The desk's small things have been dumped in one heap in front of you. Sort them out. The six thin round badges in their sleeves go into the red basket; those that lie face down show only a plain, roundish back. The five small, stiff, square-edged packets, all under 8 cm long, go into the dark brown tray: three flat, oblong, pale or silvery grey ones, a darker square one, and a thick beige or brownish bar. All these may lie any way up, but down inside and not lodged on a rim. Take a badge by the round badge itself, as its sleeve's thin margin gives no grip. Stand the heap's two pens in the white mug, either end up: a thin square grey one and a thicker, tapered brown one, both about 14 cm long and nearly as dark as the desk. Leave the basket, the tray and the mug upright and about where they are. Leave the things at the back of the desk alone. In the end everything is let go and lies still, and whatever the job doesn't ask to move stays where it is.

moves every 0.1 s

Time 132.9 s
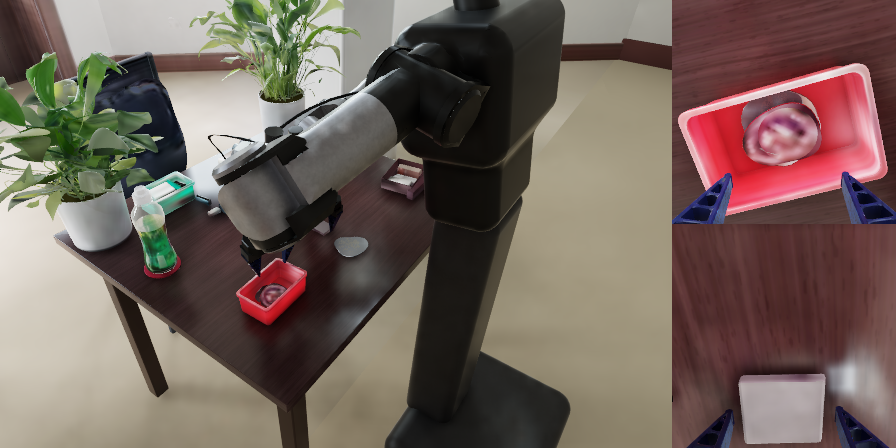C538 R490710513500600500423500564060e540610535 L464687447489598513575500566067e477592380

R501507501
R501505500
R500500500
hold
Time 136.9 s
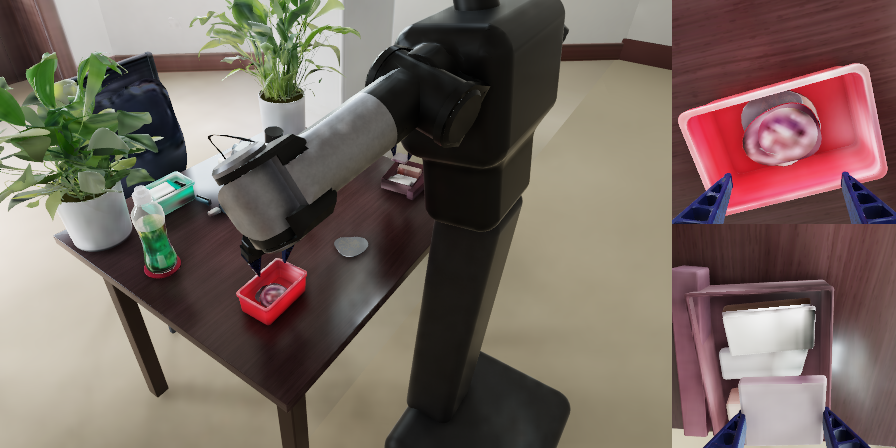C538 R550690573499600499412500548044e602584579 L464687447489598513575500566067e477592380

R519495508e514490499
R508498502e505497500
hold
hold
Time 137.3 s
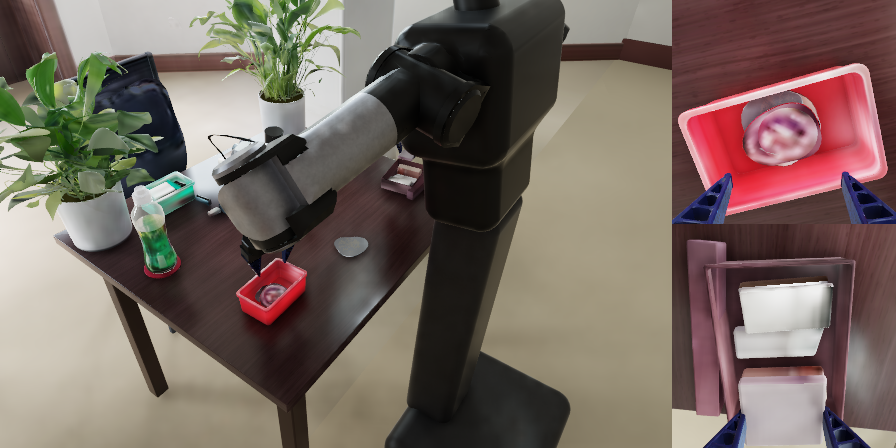C538 R553690574499600499412500547044e605583579 L464687447489598513575500566067e477592380

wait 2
R499514501e496510499
R499540500e490527497
R502546499e489530495
R505526499e494516497
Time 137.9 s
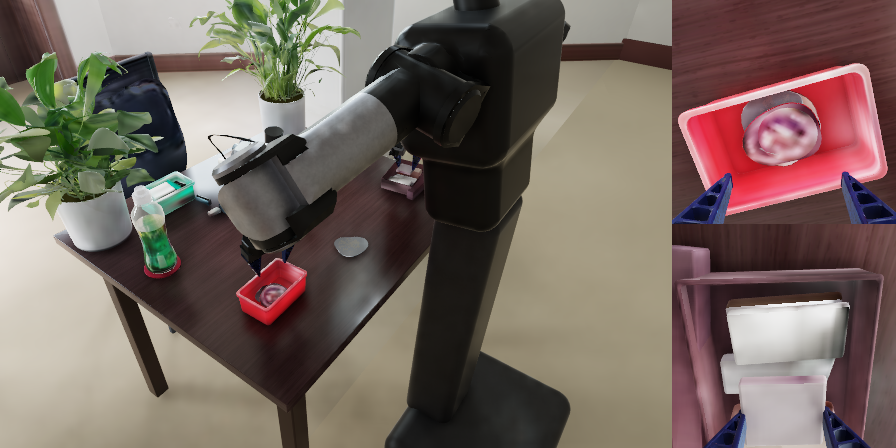C538 R553702574499600499412500547044e603589578 L464687447489598513575500566067e477592380

R502506502
hold
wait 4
R499503501
R500505500
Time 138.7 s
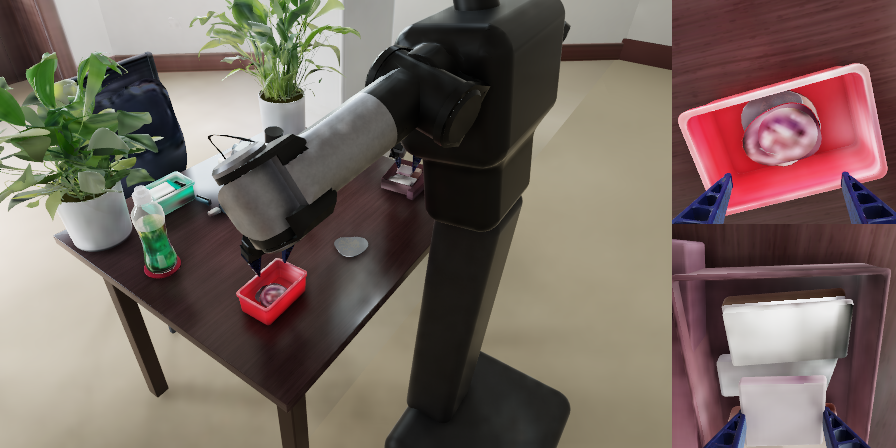C538 R553703574499600499412500547044e602590578 L464687447489598513575500566067e477592380

R500504500
R501502499
hold
hold
hold
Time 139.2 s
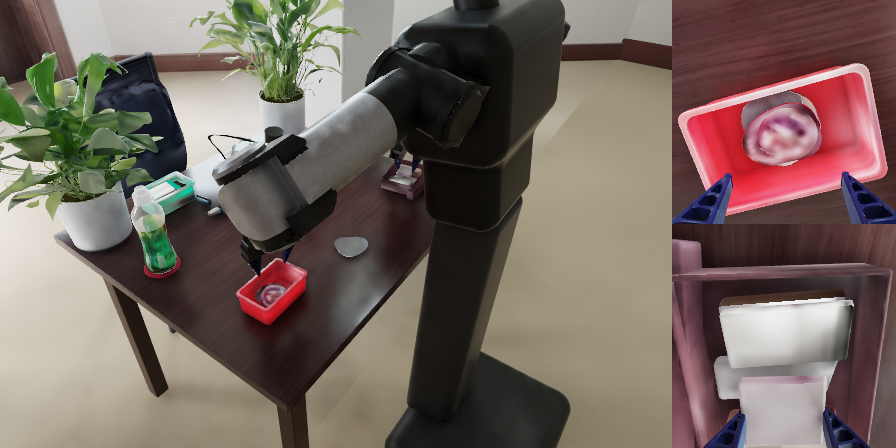C538 R553704574499600500412500547044e602591578 L464687447489598513575500566067e477592380

R501500499500499499514
R501500500500500499510
R500498500500500500506
R500496500
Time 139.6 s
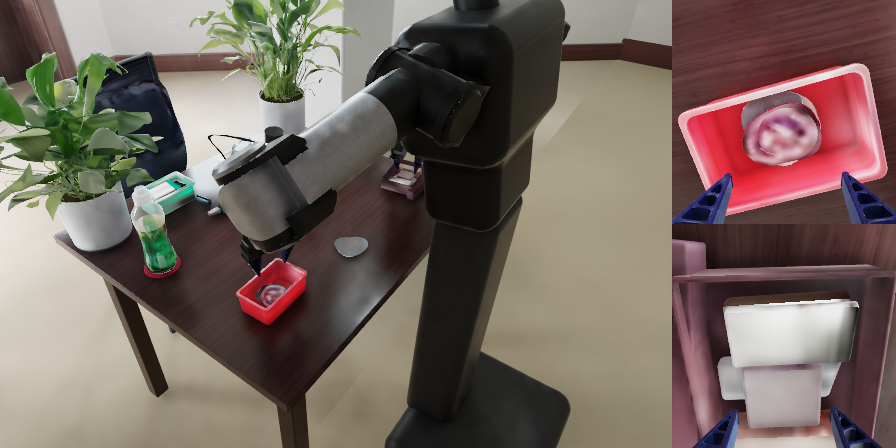C538 R553704574500600499411500547054e602590578 L464686447489598513575500566067e477592380

R499482500
R499469501
R497463502
R498463500
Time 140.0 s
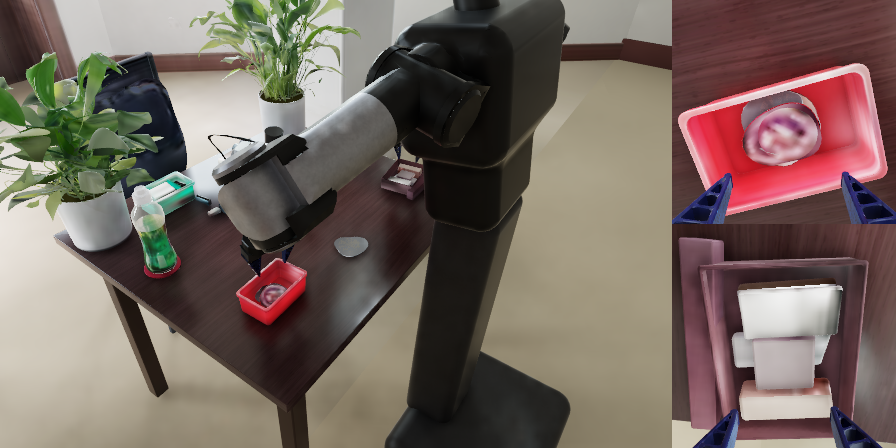C538 R553692574500600499412501547054e605584579 L464686447489598513575500566067e477592380

R498478500
R498492500
hold
hold
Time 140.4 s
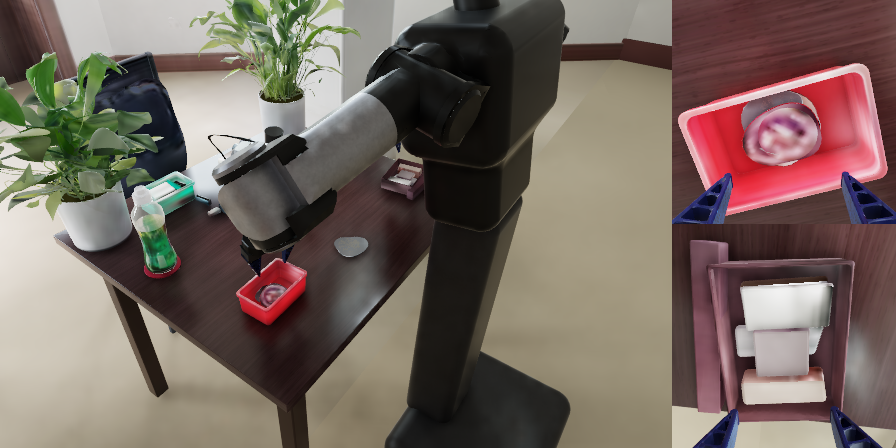C538 R553688574500600499411500547054e606581579 L464686447489598513575500566067e477592380

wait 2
L503501504500501500500e499504503
L510504515500504498500e497513510
L521507531500508495500e494524522
L530509544500511494500e491531535
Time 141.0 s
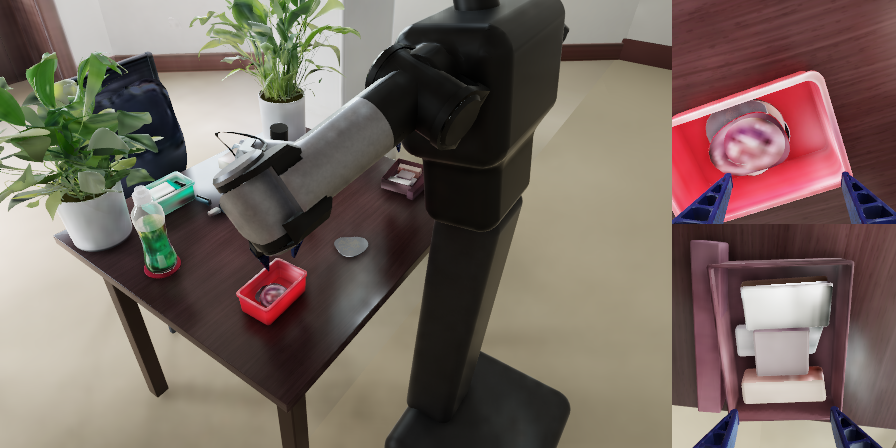C538 R553688574500600499411500547054e605581579 L470689455494599514580496560067e476599387

L538508554500516494500e490534548
L545504559498521494500e491533560
L550498559497525496500e493528570
L551493556496528499500e497520575
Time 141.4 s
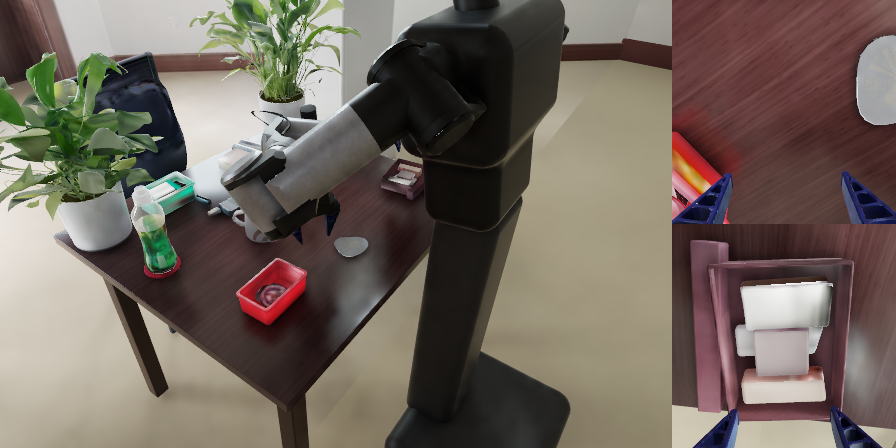C538 R553688574500600499411500547054e605581579 L490689479505599510594492532067e473611411

L548489547495529502500e501511576
L542487538495528504500e506503570
L533488528495525505500e509498559
L523490519496519505500e509496545
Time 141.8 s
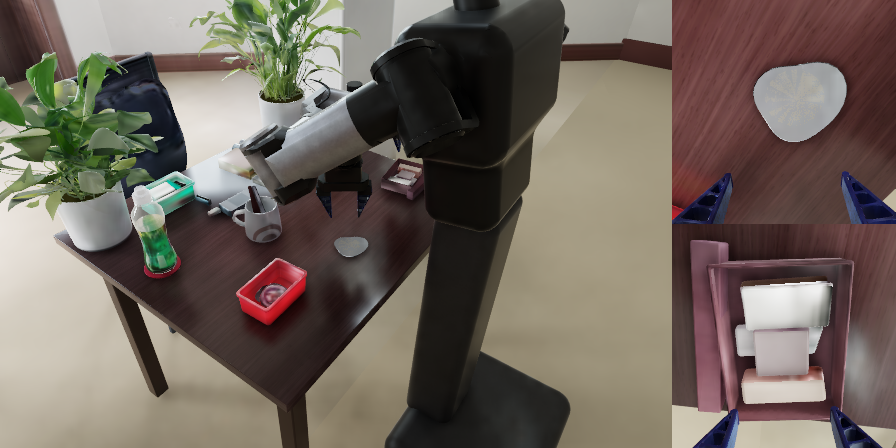C538 R553688574500600499411500547054e605581579 L506684493503600502600497496067e475613437

L512494510498511504500e506496527
L504498504499504502500e503498511
hold
hold
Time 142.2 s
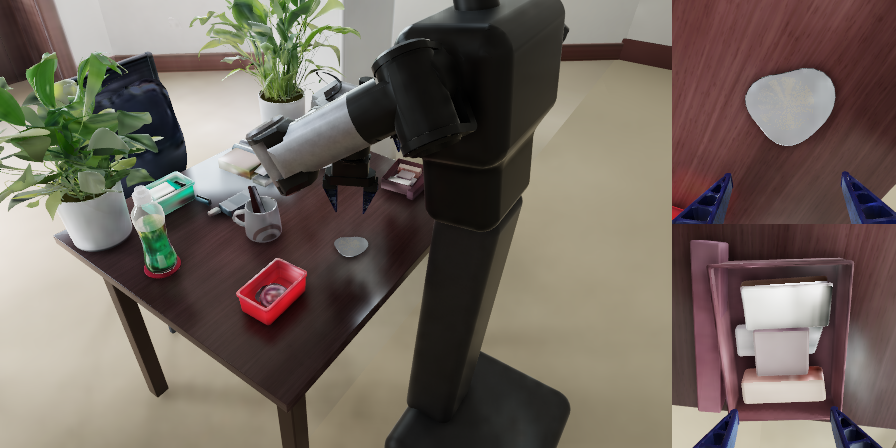C538 R553688574500600499411500547054e605581579 L508683495500600500599500489067e476613442

hold
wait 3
L500508501501500500500e501503497
L500526503505499499500e503510487
L500547502509498498500e506518474
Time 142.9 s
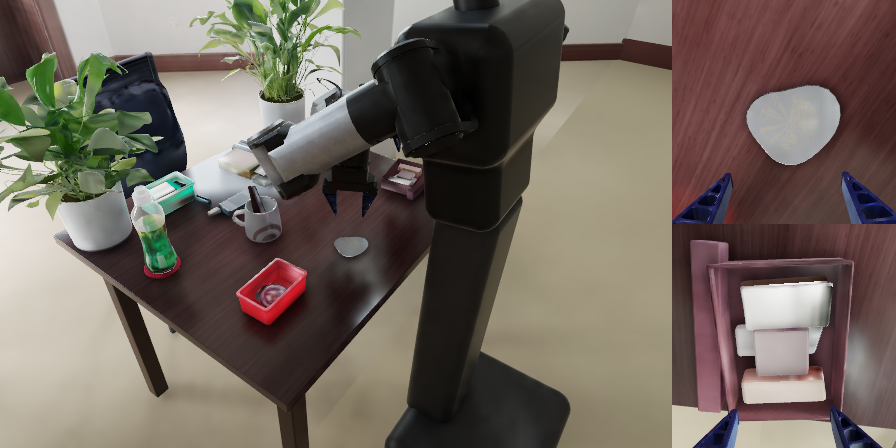C538 R553688574500600499412500547054e605581579 L508690497501600507599500490067e477615439

L500557496510499498500e508521468
L503553491508501499500e509519470
L503535490505501499500e508513479
L503515494e504506490
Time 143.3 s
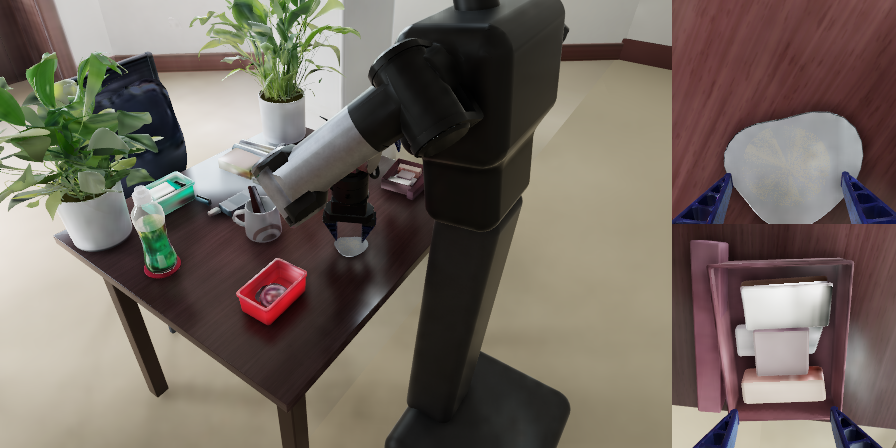C538 R553688574500600499412500547054e605581579 L508707495502598517599500489067e480621430

L500504498
hold
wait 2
L502503499500500500510
L502506499500500500510
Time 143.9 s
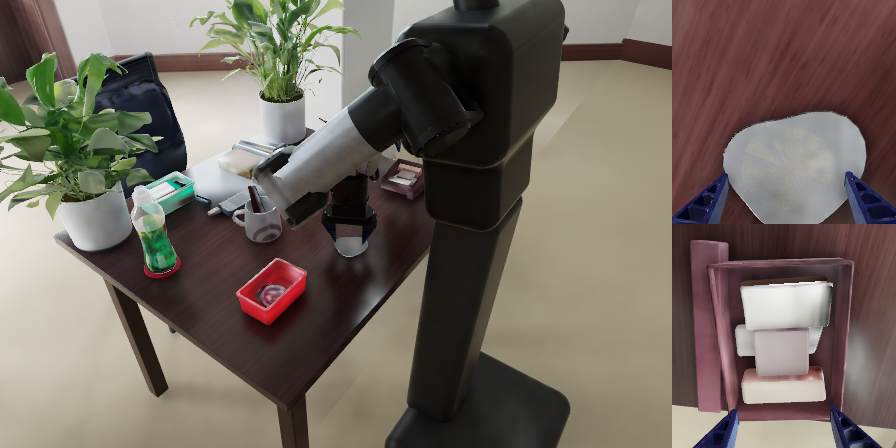C538 R553688574500600499412500547054e605581579 L508708495502598518599500489073e480621429

L502506499500500500506
L501505499
L502505499
L502505499
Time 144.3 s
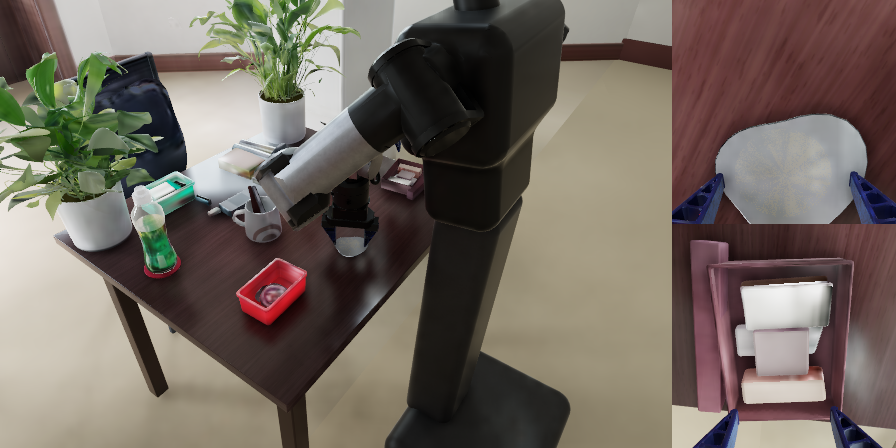C538 R553688574500600499412500547054e605581579 L509710495502598518599500489076e481622429

L502505499
L501503499
hold
hold
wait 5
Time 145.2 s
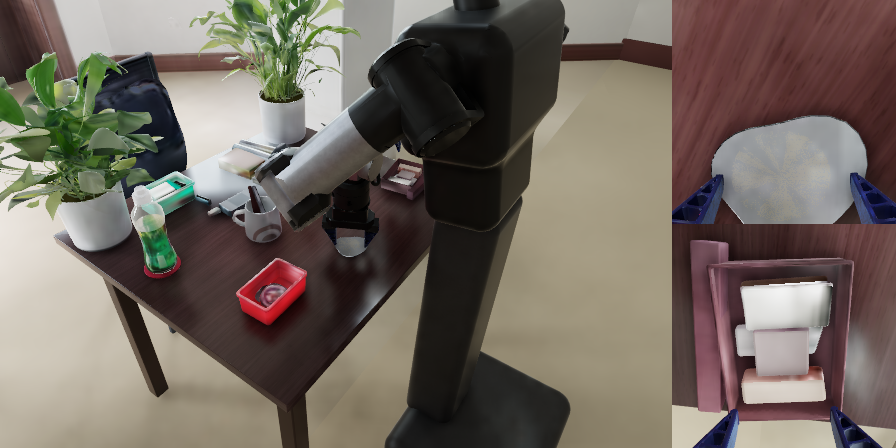C538 R553688574500600499412500547054e605581579 L509711495502598518599500489076e481623429

L501501499500500500466
L501501499500500500466
L500501499499500500479
L499501499499500500483
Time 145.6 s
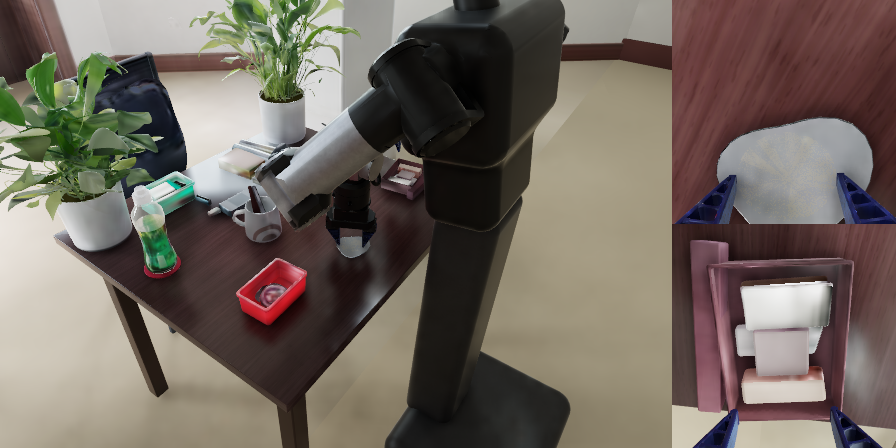C538 R553688574500600499412500547054e605581579 L509711495502598518599500488061e481623429

L499501499500500500483
L499501499500499500483
L499477498
L499453498
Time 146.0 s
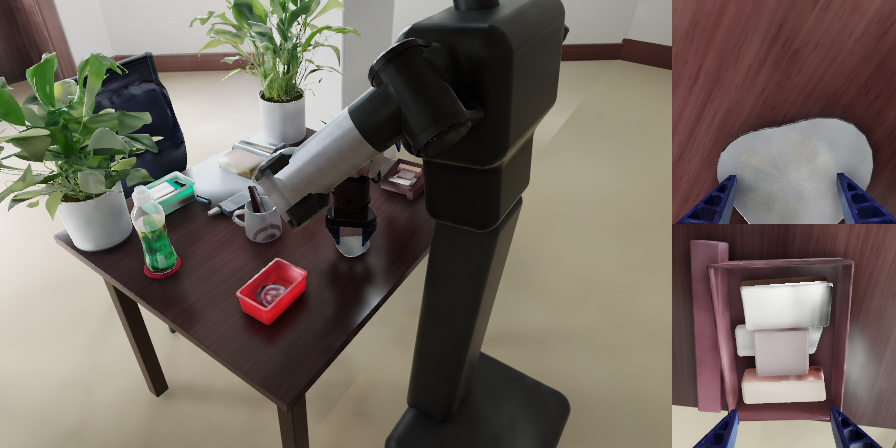C538 R553688574500600499412500547054e605581579 L509706493502599516599500490061e480621429

L497450502
L494462499
L492468494
L491467494
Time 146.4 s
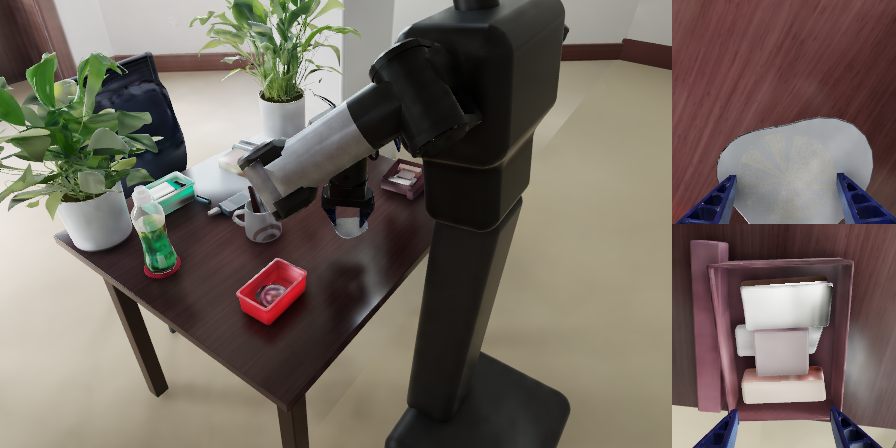C538 R553688574500600499412500547054e605581579 L507691491502599517599500489061e474615427

L495479498
L498492502
L501498501
L501498501
L501498501
L501498501
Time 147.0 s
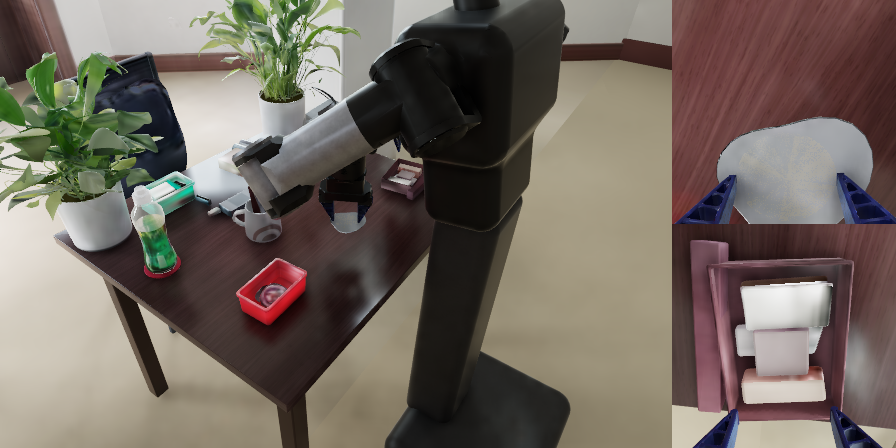C538 R553688574500600499412500547054e605581579 L506687491502598517599500489061e473613425

hold
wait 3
L495501497500497499490e499499494
L482504487500489498490e496495478
L465508471499479496490e495490457
